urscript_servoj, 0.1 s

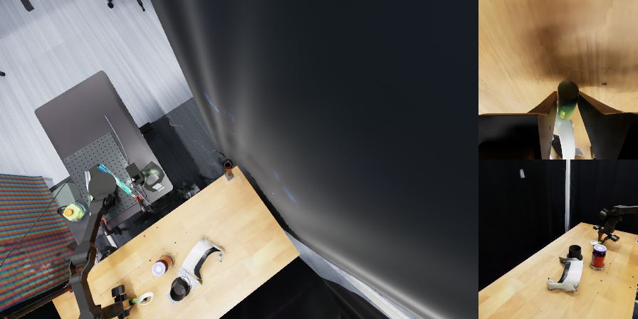R joints -19 146 130 -64 -16 81, 518 -125 38, 25 20 -95, -96 17 -21, 21. Camera 369 606 1264, -15 9 -98, 53 85 0
servoj([-0.3267, 2.5422, 2.2670, -1.1175, -0.2763, 1.4208])
rq_move(193)

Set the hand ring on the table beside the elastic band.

servoj([-0.3254, 2.5892, 2.2813, -1.0902, -0.2735, 1.4302])
rq_move(255)
